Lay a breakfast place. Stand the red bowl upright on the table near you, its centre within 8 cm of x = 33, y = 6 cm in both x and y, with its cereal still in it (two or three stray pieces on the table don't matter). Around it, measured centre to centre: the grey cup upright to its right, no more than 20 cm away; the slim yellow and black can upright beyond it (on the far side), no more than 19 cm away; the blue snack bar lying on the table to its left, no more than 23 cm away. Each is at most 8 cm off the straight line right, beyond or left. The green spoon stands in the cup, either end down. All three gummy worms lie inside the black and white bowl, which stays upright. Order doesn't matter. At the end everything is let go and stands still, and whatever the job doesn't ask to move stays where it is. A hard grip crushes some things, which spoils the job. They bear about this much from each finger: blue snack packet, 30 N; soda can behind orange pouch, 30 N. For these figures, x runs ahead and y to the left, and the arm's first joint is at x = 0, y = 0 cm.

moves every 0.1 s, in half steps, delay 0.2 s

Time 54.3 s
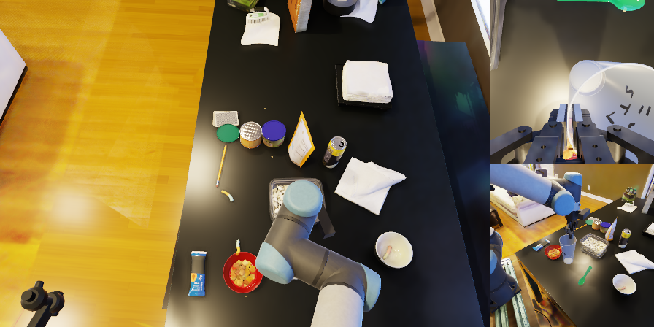C563 R531729305503600491526491404004

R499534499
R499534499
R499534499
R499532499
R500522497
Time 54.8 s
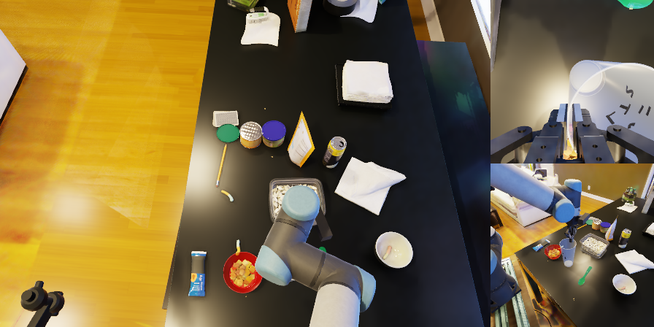C563 R531736305503600491526491404004

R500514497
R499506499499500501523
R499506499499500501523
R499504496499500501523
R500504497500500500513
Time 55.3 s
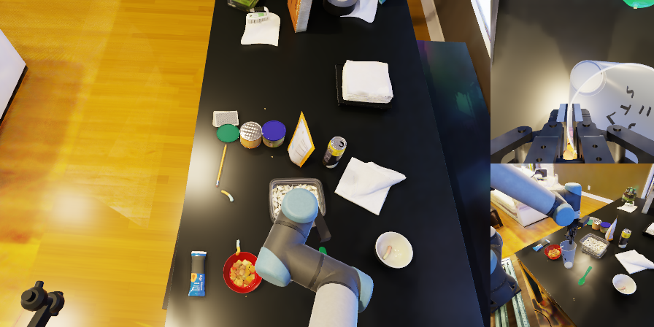C563 R531739305503600491526491404010

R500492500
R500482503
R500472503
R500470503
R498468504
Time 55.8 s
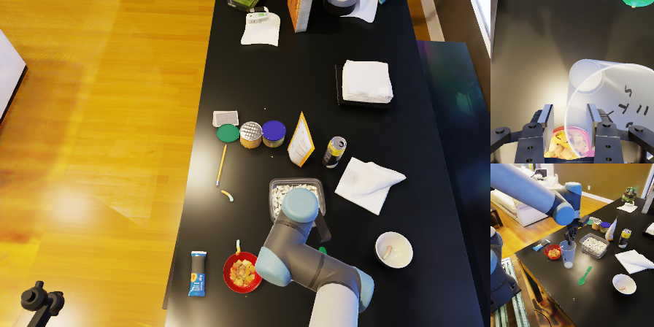C563 R531738305503600491526491404028

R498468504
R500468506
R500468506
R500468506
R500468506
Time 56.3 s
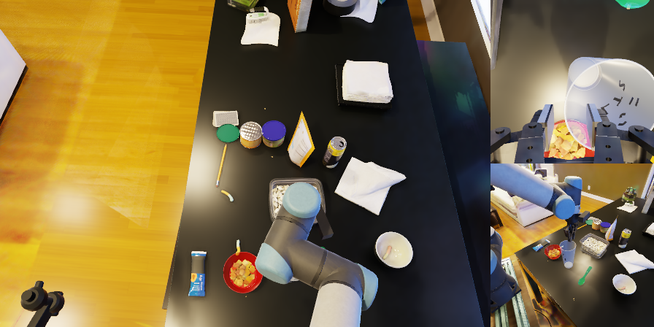C563 R531733305502600491526490404028

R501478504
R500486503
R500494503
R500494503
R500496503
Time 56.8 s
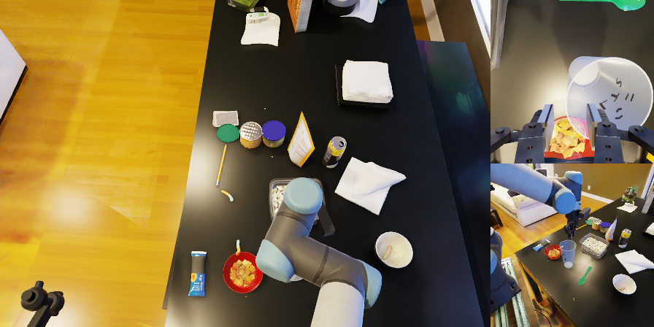C563 R531728306503600491526491404028

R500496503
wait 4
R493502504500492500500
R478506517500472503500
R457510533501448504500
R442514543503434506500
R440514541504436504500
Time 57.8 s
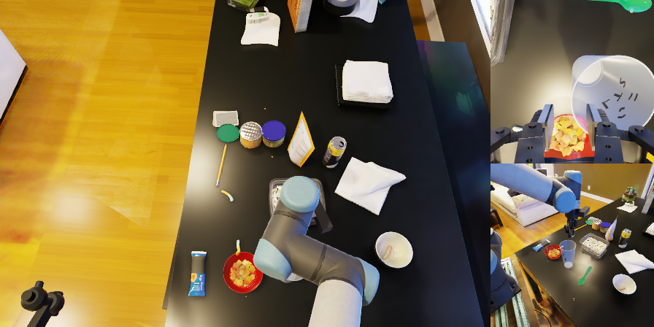C563 R529728308503600492535491407028

R456512529504452504500
R478508514503476503500
R494504505501494501500
hold
hold
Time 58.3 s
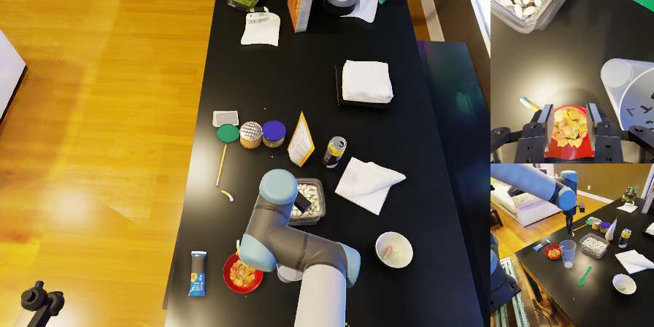C563 R519730314502600495566495425028

hold
hold
R496512504500492500500
R479540513500476500500
R455578524500454503500
R430612527501434504500
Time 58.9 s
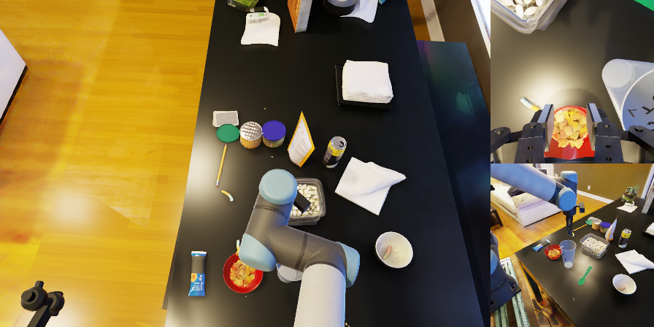C563 R519730315502600495566495425028

R417632524503422506500
R409636512504420504500
R412626501504424504500
R425600492503438503500
R451566490501458501500
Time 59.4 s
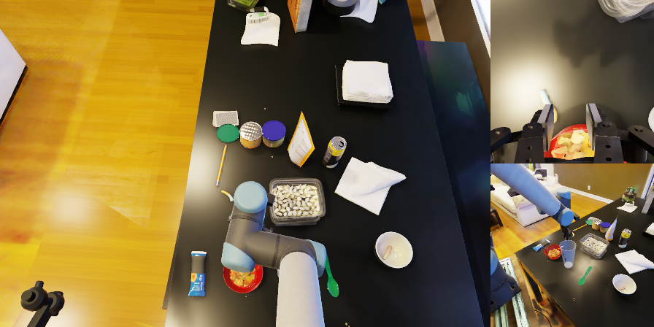C563 R503756320501600499596499470028

R478532493501482501500
R493510495
hold
hold
hold
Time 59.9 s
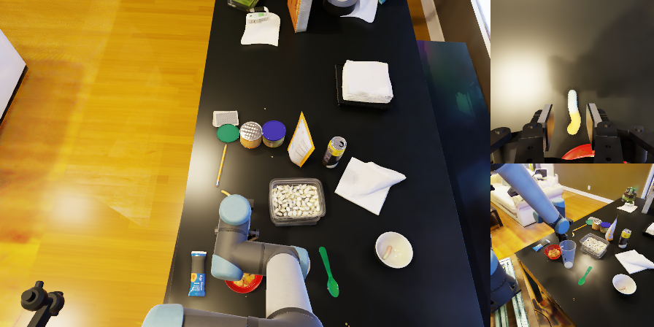C563 R494767319500600501600500494028

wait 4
R503508500
R504518502500498500500
R504526502
R503526503
R501526501
R501528501
R500528500
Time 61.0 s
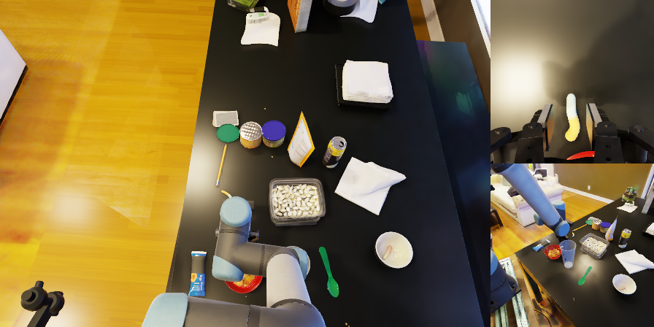C563 R495771319500600501600500495028

R500528500
R501518499
R500510500
hold
hold
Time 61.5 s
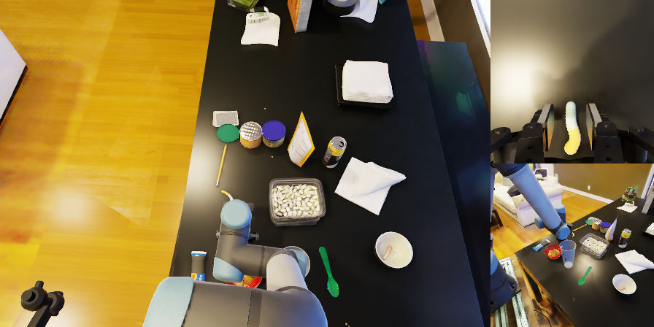C563 R495776319500600501600500495028

R501502501500500500472
R501502501500500500472
R501502501500500500473
R501500501500500500488
R501488501500500500491
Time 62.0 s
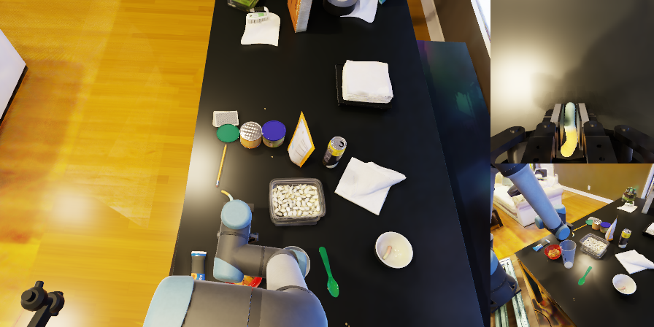C563 R495776319500600500600500495011

R500478500500500500491
R500468500500500500492
R501468501
R500466503
R500466503
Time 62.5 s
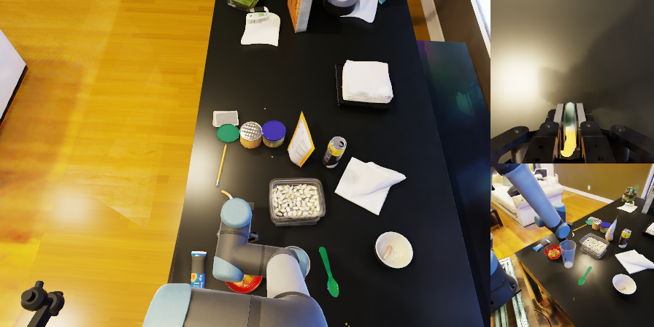C563 R495773319500600500600500495008

R500466503
R501466501
R501466501
R500464500
R500466503
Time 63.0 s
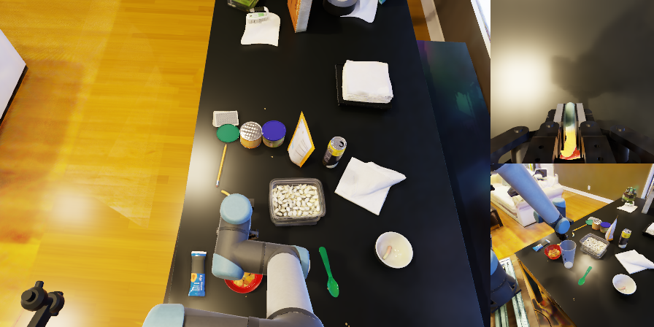C563 R495766319500600500600500495008

R500466503
R500466503
R500464500
R500464500
R500466503
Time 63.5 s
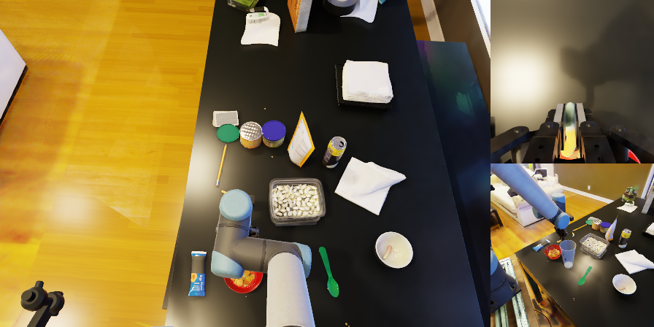C563 R495759319500600500600500495008

R500466503
R500466503
R500476500
R500486500
R500496500
